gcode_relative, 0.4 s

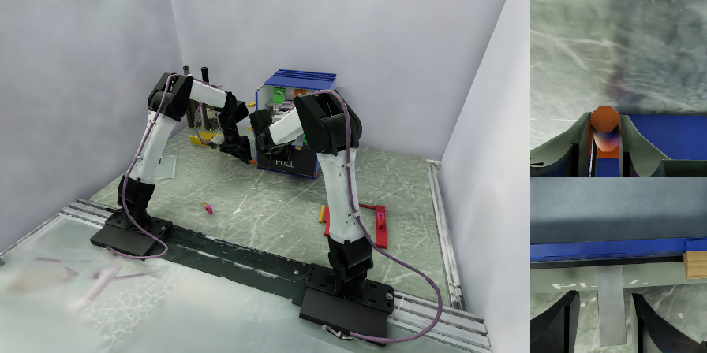R 403 -18 99, 88 -9 -47, -5 -99 8, 28. L 428 141 30, -1 -22 -97, 100 3 -2, 14. Camera -447 -266 627, 77 29 -58, 35 -94 0

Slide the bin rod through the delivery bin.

T1 G91 G1 X0.0 Y0.0 Z0.0 A0.0 B0.0 C0.0 S27.1
T2 G91 G1 X-0.1 Y-0.2 Z-0.2 A0.0 B0.0 C0.0 S0.0
